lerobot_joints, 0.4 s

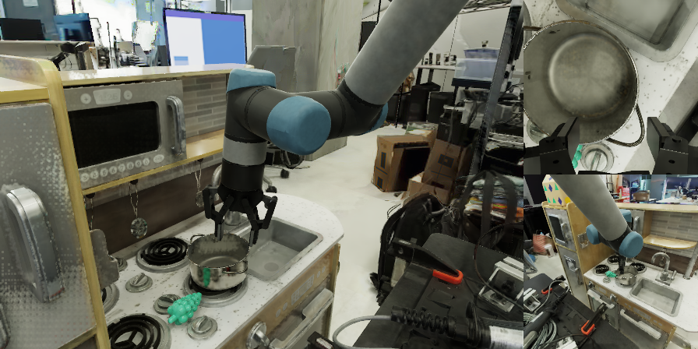R joints -195 -51 106 -149 -86 43, 624 -9 136, 8 5 -100, -85 -53 -9, 53. Camera 213 393 478, 61 -70 -36, -75 -66 2
{"j1.pos": -194.9, "j2.pos": -51.3, "j3.pos": 106.4, "j4.pos": -148.8, "j5.pos": -85.9, "j6.pos": 43.3, "grip.pos": 62}

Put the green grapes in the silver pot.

{"j1.pos": -193.3, "j2.pos": -51.9, "j3.pos": 105.6, "j4.pos": -147.5, "j5.pos": -86.1, "j6.pos": 45.3, "grip.pos": 62}
